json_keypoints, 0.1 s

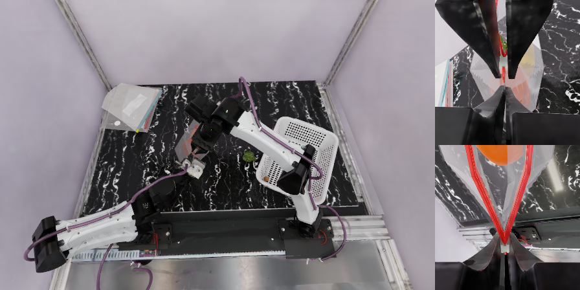R 233 97 240, 25 30 -92, -43 -81 -39, 7. L 219 118 215, 89 -45 -5, -42 -79 -46, 1. Camera -176 37 954, 51 -2 -86, -3 -100 0
{"right": {"points": [203.5, 60.5, 350.4, 239.2, 107.8, 245.2, 227.4, 85.8, 234.8]}, "left": {"points": [111.6, 171.9, 220.8, 214.3, 109.7, 210.1, 223.3, 126.6, 219.8]}}

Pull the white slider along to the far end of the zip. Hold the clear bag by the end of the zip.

{"right": {"points": [202.7, 59.4, 354.7, 237.4, 105.8, 249.1, 228.8, 89.6, 241.1]}, "left": {"points": [110.9, 170.1, 226.1, 212.9, 106.5, 218.3, 221.4, 122.3, 227.1]}}
